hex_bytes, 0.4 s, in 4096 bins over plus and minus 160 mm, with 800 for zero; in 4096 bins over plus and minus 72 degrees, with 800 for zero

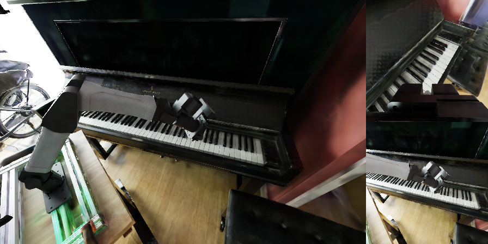R 58 473 380, 67 71 21, 31 -1 -95, 0. Camera 537, -3 69 72, 100 4 0

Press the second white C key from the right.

5D66CC86E82A76D7C7FFF
